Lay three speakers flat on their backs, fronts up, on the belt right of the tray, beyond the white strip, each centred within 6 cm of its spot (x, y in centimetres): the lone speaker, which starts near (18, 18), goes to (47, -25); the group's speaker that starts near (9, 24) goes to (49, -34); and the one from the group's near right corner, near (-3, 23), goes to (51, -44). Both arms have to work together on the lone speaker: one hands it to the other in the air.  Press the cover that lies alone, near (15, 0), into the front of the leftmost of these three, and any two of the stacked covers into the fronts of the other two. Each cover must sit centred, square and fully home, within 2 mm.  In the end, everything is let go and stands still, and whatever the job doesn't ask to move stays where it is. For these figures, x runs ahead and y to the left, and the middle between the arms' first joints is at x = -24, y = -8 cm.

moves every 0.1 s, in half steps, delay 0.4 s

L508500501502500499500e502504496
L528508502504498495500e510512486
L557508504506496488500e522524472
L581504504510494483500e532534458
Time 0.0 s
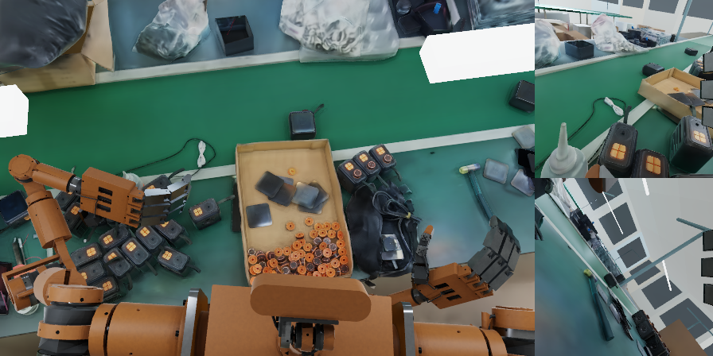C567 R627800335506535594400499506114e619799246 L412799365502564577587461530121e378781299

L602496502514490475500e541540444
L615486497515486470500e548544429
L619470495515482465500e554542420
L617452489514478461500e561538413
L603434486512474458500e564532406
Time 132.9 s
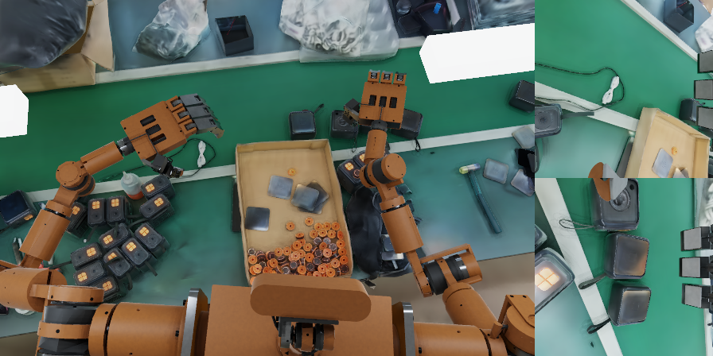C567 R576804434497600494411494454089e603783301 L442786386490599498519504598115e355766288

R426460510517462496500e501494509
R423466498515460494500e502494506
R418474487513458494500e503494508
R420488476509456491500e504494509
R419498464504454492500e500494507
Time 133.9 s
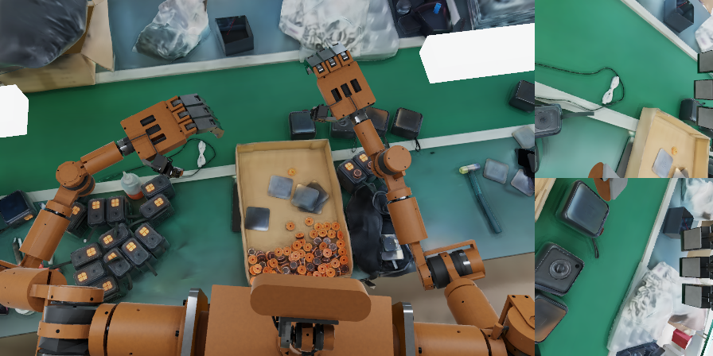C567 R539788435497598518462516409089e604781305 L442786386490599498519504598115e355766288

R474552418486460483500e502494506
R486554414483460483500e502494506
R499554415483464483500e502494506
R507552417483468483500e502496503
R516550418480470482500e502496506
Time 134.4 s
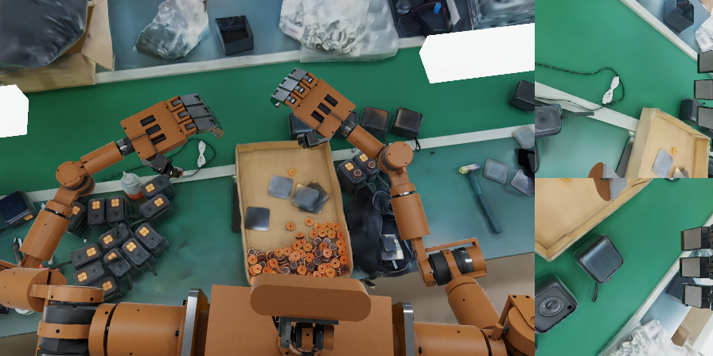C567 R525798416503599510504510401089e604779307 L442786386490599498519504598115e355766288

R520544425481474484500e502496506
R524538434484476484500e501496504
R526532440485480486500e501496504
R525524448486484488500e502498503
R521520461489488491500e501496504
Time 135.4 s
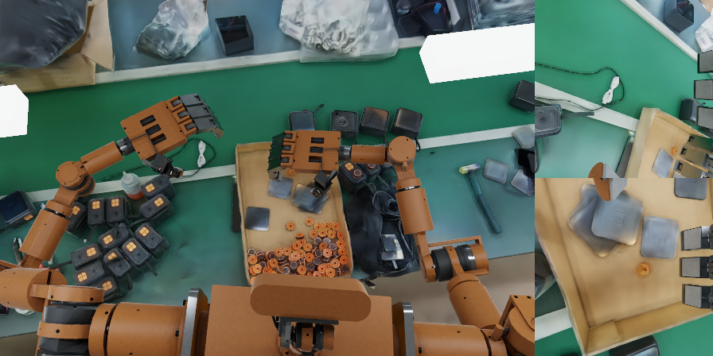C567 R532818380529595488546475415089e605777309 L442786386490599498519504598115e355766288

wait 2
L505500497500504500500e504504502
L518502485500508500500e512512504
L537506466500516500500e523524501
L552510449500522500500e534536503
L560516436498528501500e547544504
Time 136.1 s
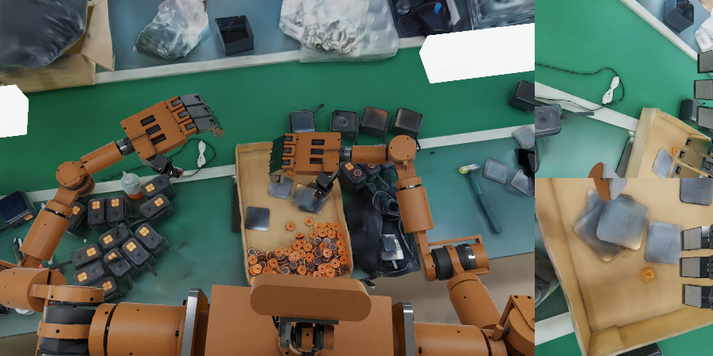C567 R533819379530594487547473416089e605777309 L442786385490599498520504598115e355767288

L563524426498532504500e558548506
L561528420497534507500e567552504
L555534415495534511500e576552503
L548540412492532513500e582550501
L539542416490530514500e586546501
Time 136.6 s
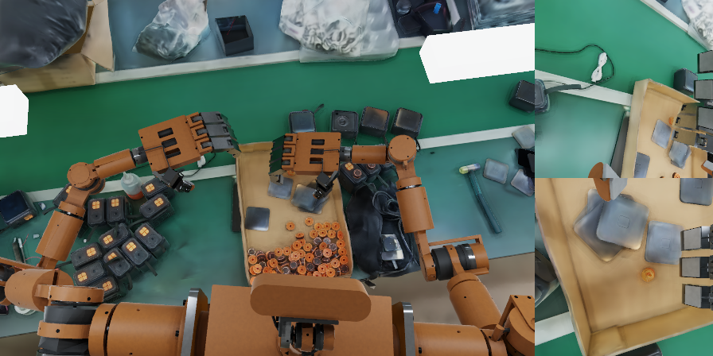C567 R533819379530594487547473416089e605777309 L454789373489599499538505592115e364774289

L530542418487528516500e590540500
L520542420485524520500e592534499
L510538427483520521500e589528498
L504530433482518520500e585522499
L499524440481516518500e577514498
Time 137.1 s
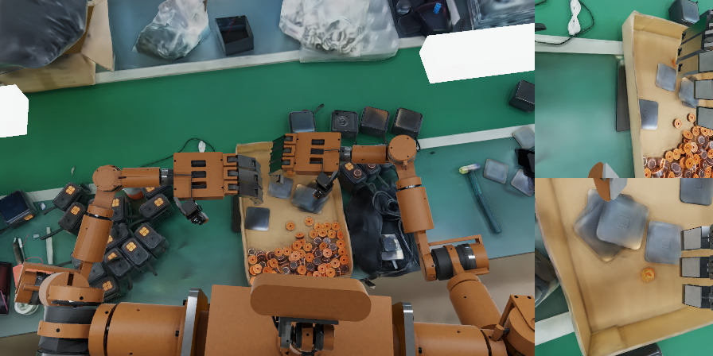C567 R533819379530594487547473416089e605777309 L466799351477597496562517577114e384787290

L498518448483510517500e567510497
L496512456486508515500e555506495
L497506468488506511500e539504497
L499502481492504506500e522502499
L500502493e509500499
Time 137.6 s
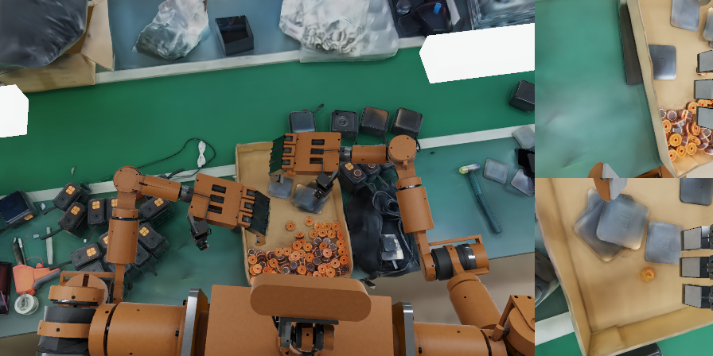C567 R533819379530594487547473416089e605777309 L468807333459590486568541561114e405793290

hold
hold
hold
hold
L498502504493498500500
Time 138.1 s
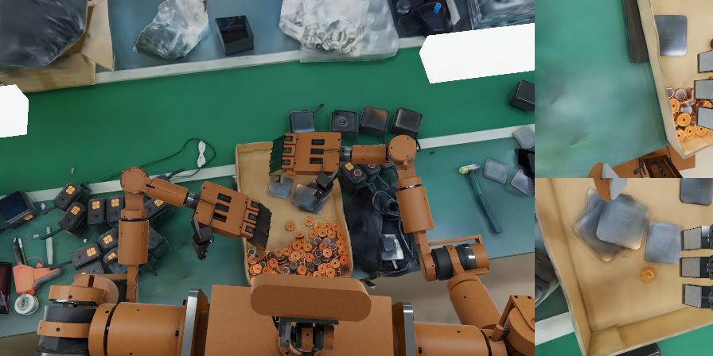C567 R533819379530594487547473416089e605777309 L468808327452586481568550554114e413794290

L495504506486496500500
L492506510478494503500
L492508513473494504500
L494508512478496503500
L494506509480496502500
L494506509481496501500
L494506509482496503500
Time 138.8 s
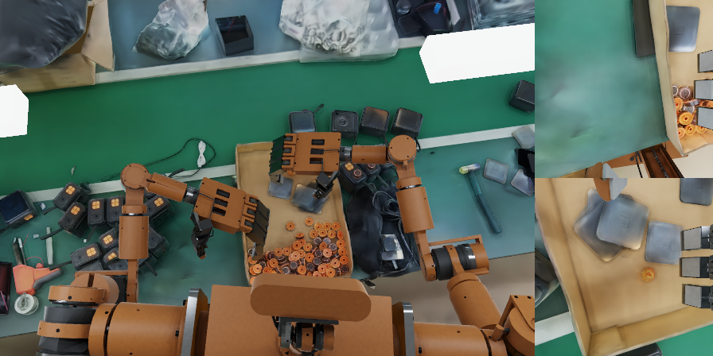C567 R533819379530594487547473416089e605777309 L466810328452582469565557550114e414793292

L496504508484498501500
L495504506487498502500
L496506505490498502500
L498506504491498501500
L498504504491498501500
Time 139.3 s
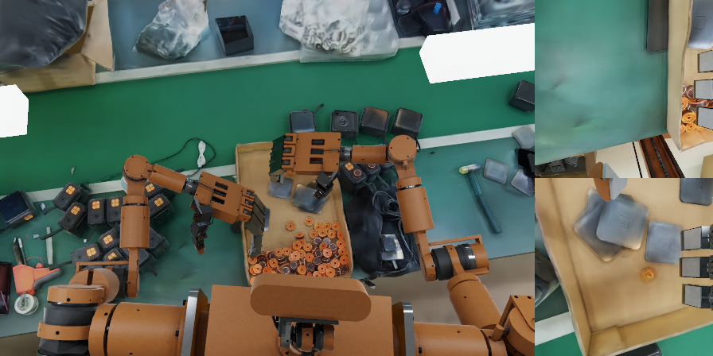C567 R533819379530594487547473416089e605777309 L465811330452574452562567540114e414791298

L498502504
L498504501
L500506500
L500504500
L500504500
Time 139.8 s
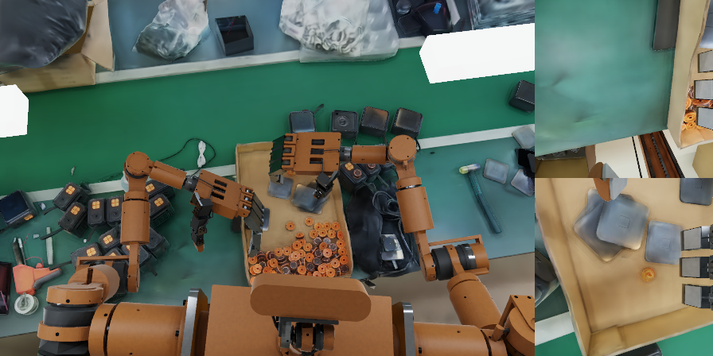C567 R533819379530594487547473416089e605777309 L464813332452568445561571535114e414789300

L500504500
L500504500
L500506500
L500506500
L499504498
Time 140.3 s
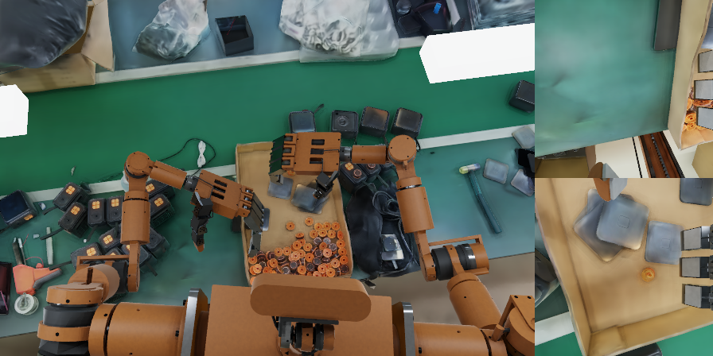C567 R533819379530594487547473416089e605777309 L464813332452568445561571535114e414789301

L500504500
L500504500
L500504500
L500504500
hold
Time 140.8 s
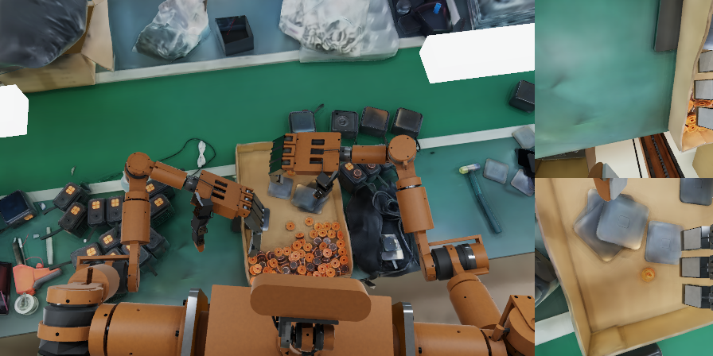C567 R533819379530594487547473416089e605777309 L464814332452568445561571535114e414789301

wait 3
L498502504
L497500510
L499502516
L498504518504500499500
L499506520512500499500
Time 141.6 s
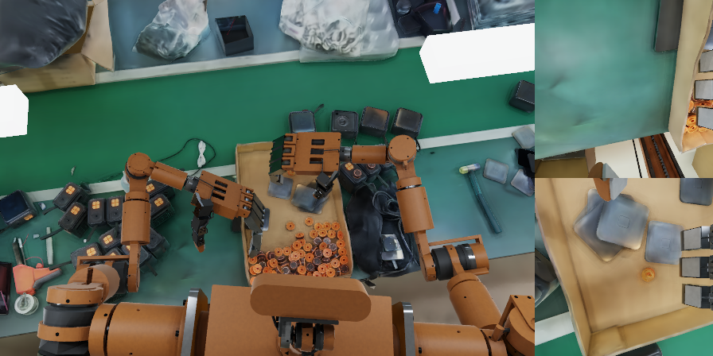C567 R533819379530594487547473416089e605777309 L464815332452568445561571535114e414789301

L502510520516500499500
L503512522519500499500
L504512519519500499500
L503508515516498499500
L504506512514498500500
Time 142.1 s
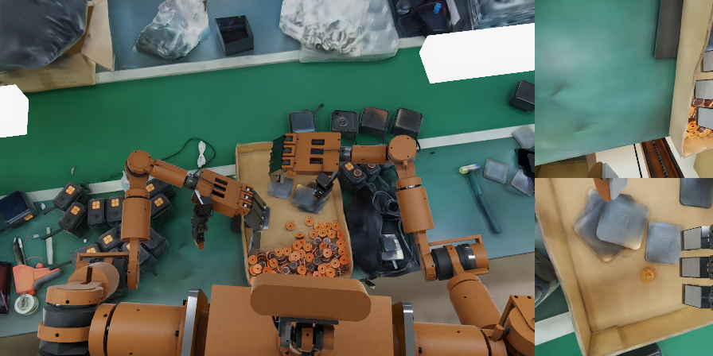C567 R533819379530594487547473416089e605777309 L464816335452570448562570537114e414789302

R497502500 L501502502512502499500
R493504500 L499496491507504500500
R484508499 L500494490506506498500
R479510498 L500496493507506500500
R476510497500498500500 L499496496507506500500
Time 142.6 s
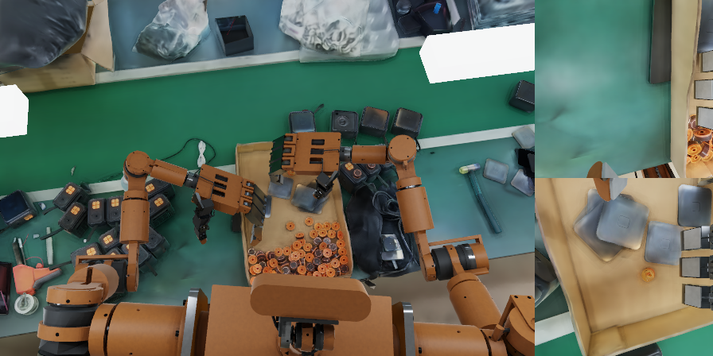C567 R533819379530594486547473416089e605777309 L465818340453579460562562548114e413789301

R479510498 L498496497506506498500
R487506499
R487506499
R486506500500498500500 L502498499500502500500
R484506499
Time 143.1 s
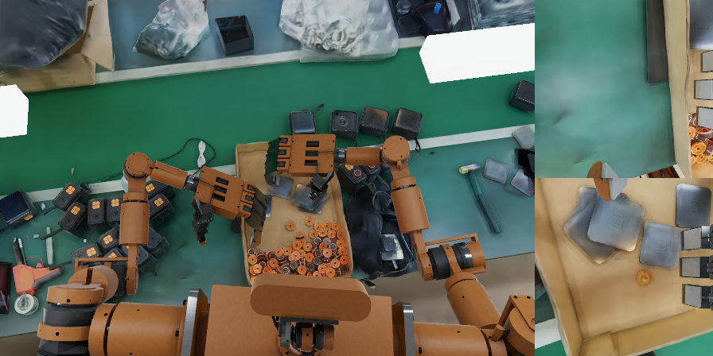C567 R529821378531594486548472417089e603776309 L465817339452581467564558550114e413790299

R487504499
R487504499
R487506499
R490504500 L500500500503500500500
R493504500
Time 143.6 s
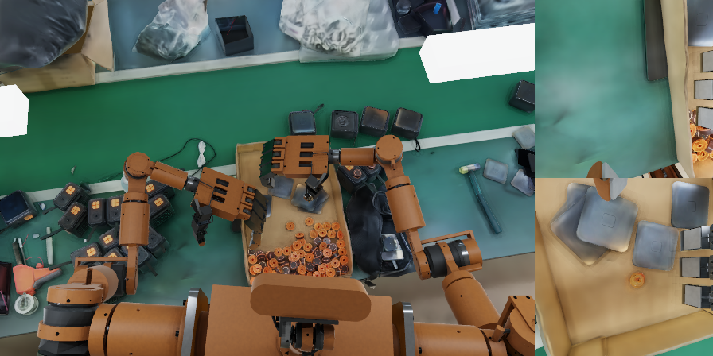C567 R526823378531594487549472417089e601775310 L465817338451582469565558549114e413790299

R493504500
R492502499500498500500 L500498500
R494502499
R494502499
R494502499
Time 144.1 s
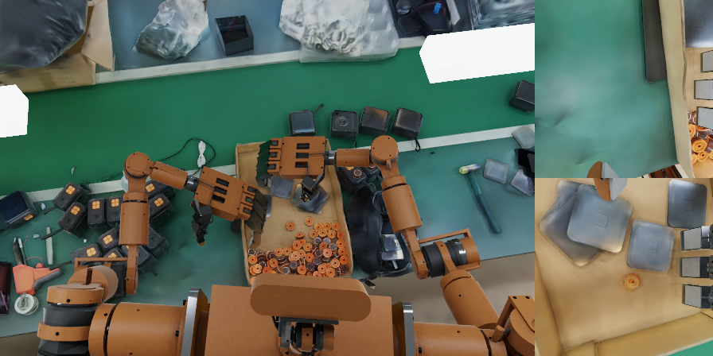C567 R523824378531594487549472417089e599775310 L465817338451582470566557549114e413790299

R496500501
R496500501e508500504
R494502499e508500504
R496502501
R496500501
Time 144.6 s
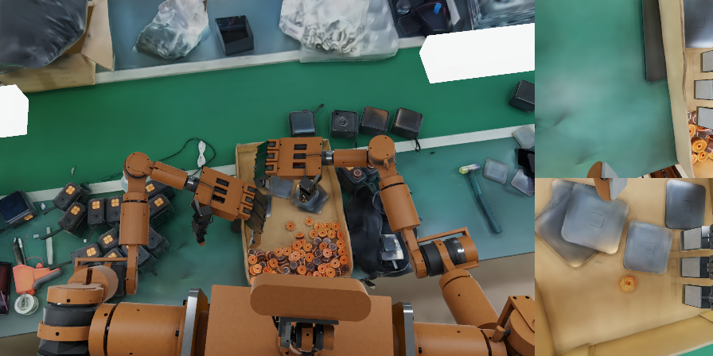C567 R522825378531594487549472418089e598774311 L465817338451582470566557550114e413790299

R496500501
R496502501
R494502499
R496502501
R496502501
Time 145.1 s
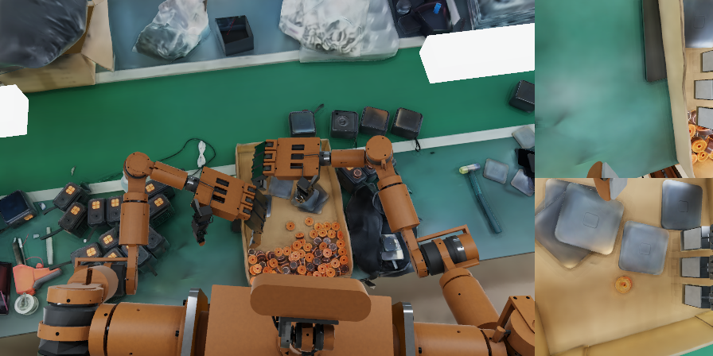C567 R520825378531594487550472418089e598774311 L465817338451582470566557550114e413790299

R497500500
hold
hold
hold
hold
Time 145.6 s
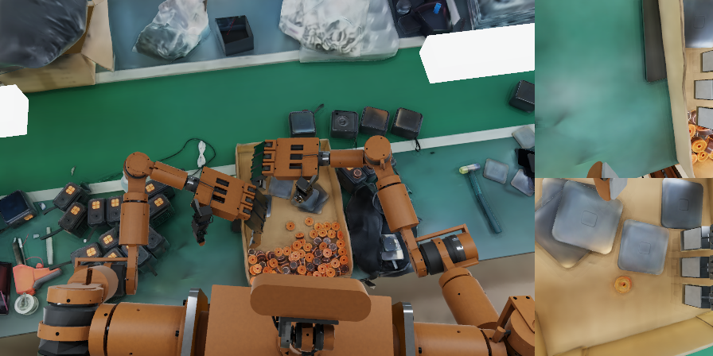C567 R519826378531594487549472418089e598774311 L465817338451582470566557550114e413790299

hold
R499502498 L502504499
R496506498 L502508496500498500500
R493512497 L504512495502496499500
R490514497 L504516495503494500500
R490514497 L505516497503494500500
R489514495 L505516497504494499500
R494508492 L504514499509496499500
R498504490 L502512503510500498500
R498504490 L502512506512500499500
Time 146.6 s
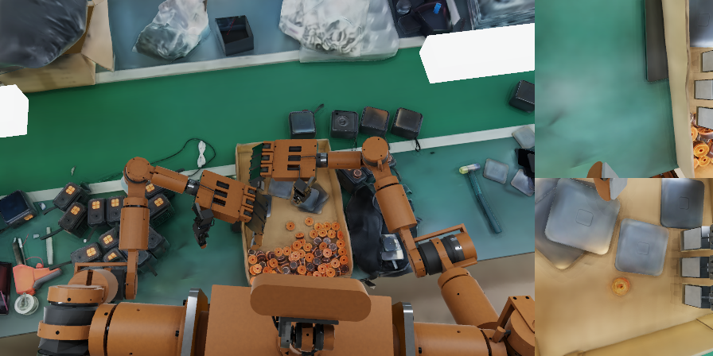C567 R518828378531594487549473417089e597774311 L466820337452582470564556552114e413791296

R499502488 L500510507512500499500
R500502493 L501506504509500499500
R501502494 L500504503
R500500493 L499504506504500499500
R498496494e512502504 L501498504
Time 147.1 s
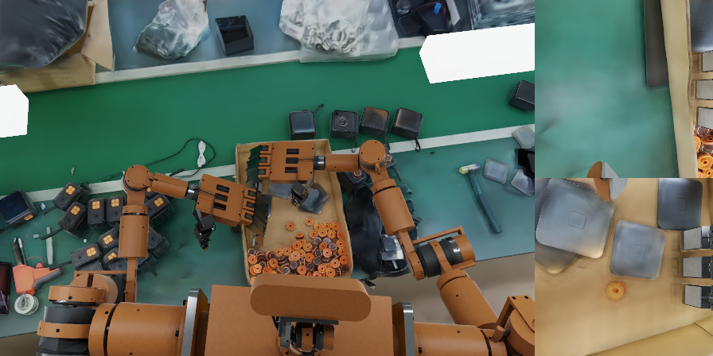C567 R516829376531594488549474417089e597775310 L467823337454585475564551558114e412793292

R499494496e513500505 L500494503
R500488497 L500490503
R500486497 L500486503
R500484497 L500484503
R500480497 L500480503
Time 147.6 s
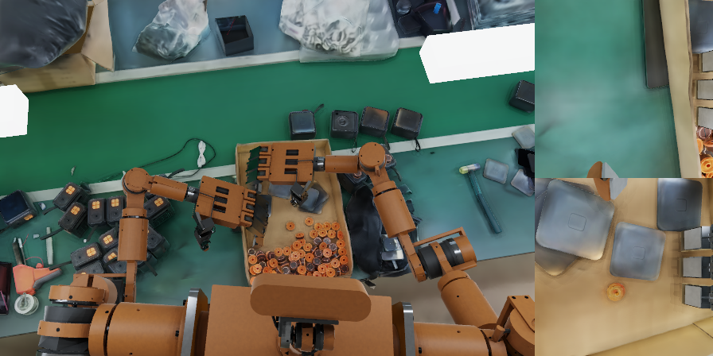C567 R516828376531594489549474417089e598776309 L467823337454586478564549559115e412794290

R500486497 L500486503
R500492497 L500492503
R499496496
hold
hold
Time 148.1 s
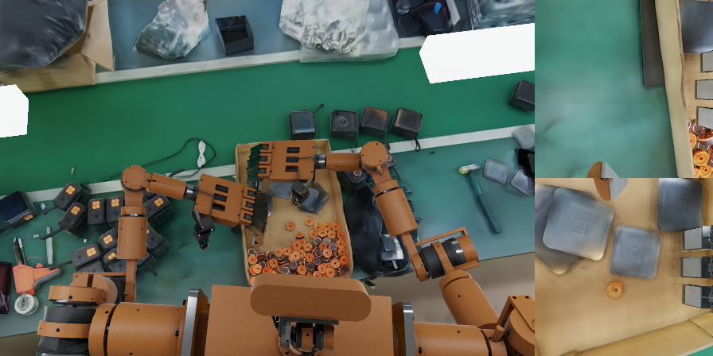C567 R516825376531594488549474417089e599776309 L466819337454586478564549559115e412793291

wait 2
R507500500 L510500503
R516500501 L518500505
R523500501 L523500506
R527500503 L527500508
R525500504 L525500507
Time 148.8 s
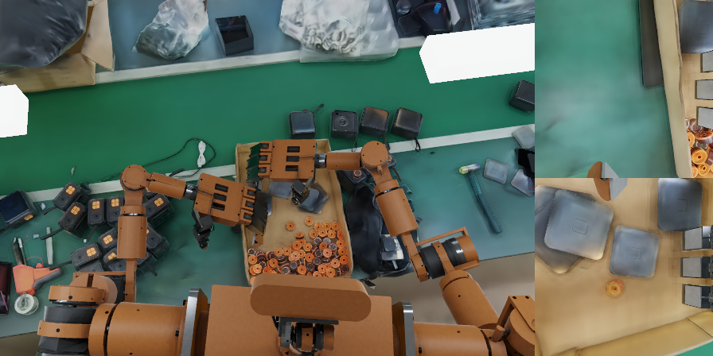C567 R517824376531594488549474417089e599776309 L466819337454586478564549559115e413793291

R525500504 L526500509
R527500503 L527500508
R525500504 L526502506
R525500504 L526500506
R527500503 L527500508
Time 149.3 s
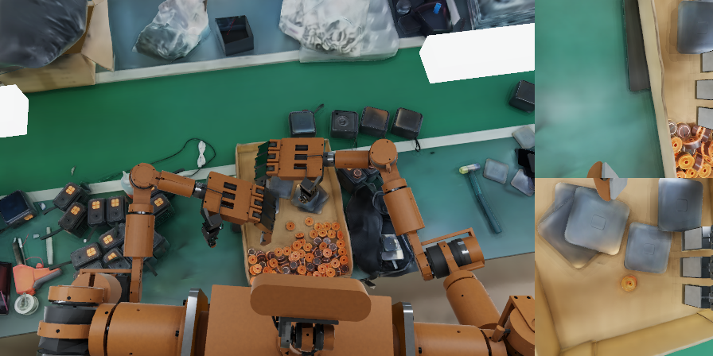C567 R523824377531594488549474417089e603776310 L473818339454586478564549559115e416793293

R525500504 L525500507
R525500504 L525500507
R525500504 L527500508
R524500503 L527500508
R522502504 L522502507
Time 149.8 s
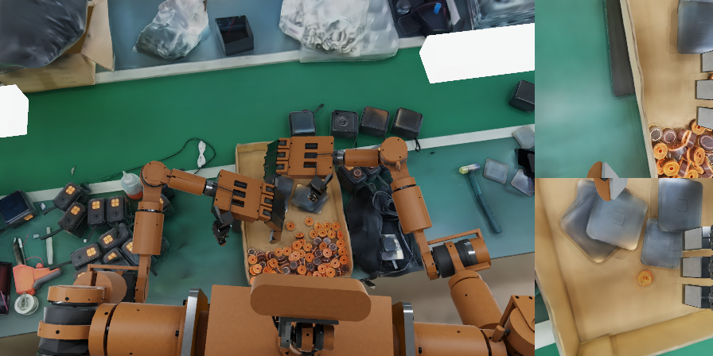C567 R530824379531594488549473417089e606776310 L480818340454586478564549559115e420792294

R521504502 L519506506
R511506502 L511508502
R503510500 L504510499
R501506504 L501506494
R501502509 L500502490
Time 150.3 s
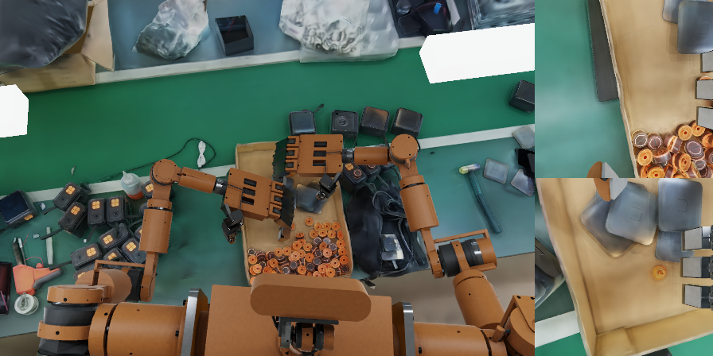C567 R536824380531594488549474417089e610776311 L486819342454586478564549559115e424791296

R500500510 L499500488
R499498513 L498500487
R499486513 L499488488
R500476510 L500476490
R501484504 L501482494
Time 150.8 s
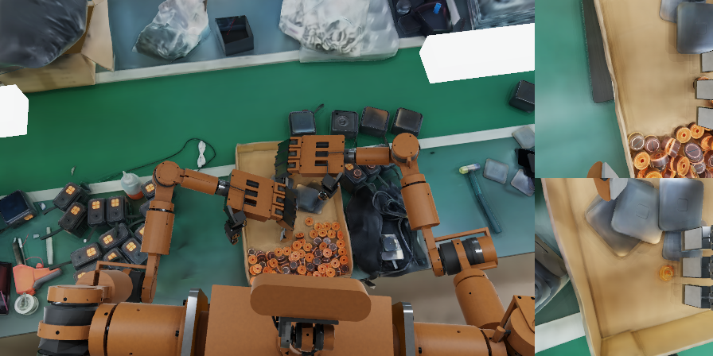C567 R537826381531594487549472417089e610775312 L487820341454587479564548560115e424791295

R501482504 L500482497
R501476504 L500476497
R501472504 L500472497
R500484503 L500484497
R500484503 L499484498
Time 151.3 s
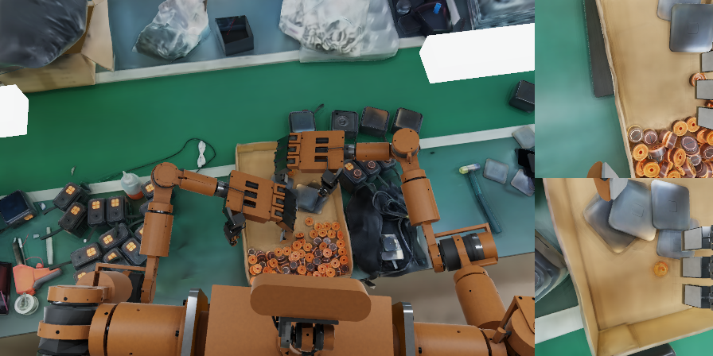C567 R537823382531594486549472418089e609773314 L487817339454586479564548560115e424792294

R500476503e490496502 L500476497
R502484503e490496502 L500482497
R501496502 L499494498
R498498501 L499498498
hold
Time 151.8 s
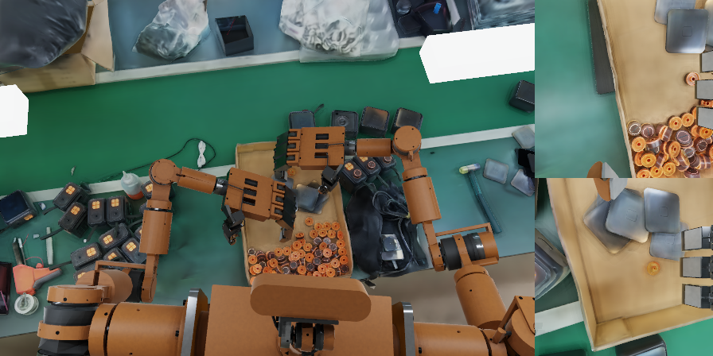C567 R537817382531594486549472418089e610773315 L486811339454586479563549560115e424791295

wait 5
L479486522502492496500e489500505
L425454567506476484500e462500515
L383428594514466475500e442498521
L398436577516472481500e448496517
L453470531507490493500e477498509
